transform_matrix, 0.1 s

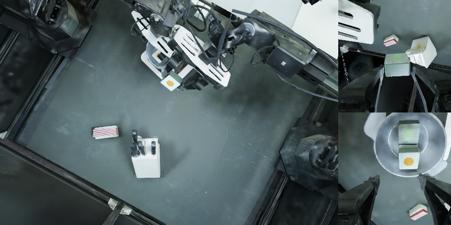R -42 -128 131, 2 -11 -99, 36 93 -10, 58. L 38 -23 239, 45 -39 -81, 14 92 -36, 36. Camera 152 27 778, -8 -4 -100, -47 88 0
right matrix: -0.932 0.361 0.025 -0.042 0.356 0.928 -0.113 -0.128 -0.064 -0.097 -0.993 0.131; gripper: 0.058
left matrix: -0.883 0.139 0.448 0.038 -0.051 0.921 -0.387 -0.023 -0.466 -0.364 -0.806 0.239; gripper: 0.036

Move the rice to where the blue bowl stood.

right matrix: -0.915 0.400 -0.053 -0.016 0.404 0.907 -0.122 -0.140 -0.001 -0.133 -0.991 0.125
left matrix: -0.861 0.135 0.490 0.037 -0.026 0.951 -0.307 -0.013 -0.508 -0.277 -0.816 0.241; gripper: 0.000
